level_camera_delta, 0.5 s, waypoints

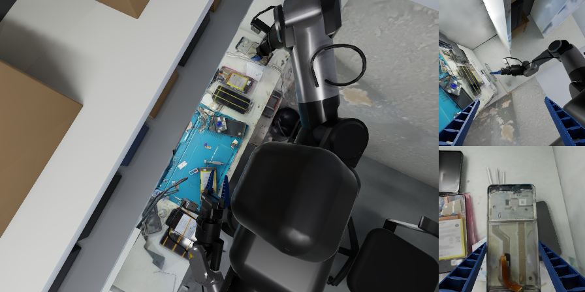R 174 862 577, -36 90 23, 55 1 84, 76. L -1 734 12, 15 -17 97, 45 -86 -23, 97. Camera 940, 0 99 16, 100 0 0

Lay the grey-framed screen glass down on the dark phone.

R502502504501500499489 L500500500500500500501
